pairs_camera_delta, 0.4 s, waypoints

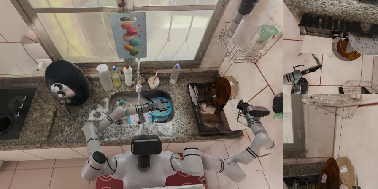R 656 47 1006, 14 -58 80, 99 5 -14, 2. L 173 68 1044, 98 -17 11, -20 -77 60, 40. Camera 1150, 0 -53 -85

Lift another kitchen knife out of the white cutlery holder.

R: position x=-9 y=-49 z=-63 rotation rx=-2.9 ry=-3.2 rz=-3.9 grip=-2 | L: position x=+2 y=-6 z=+1 rotation rx=-5.7 ry=+0.9 rz=-1.8 grip=-1
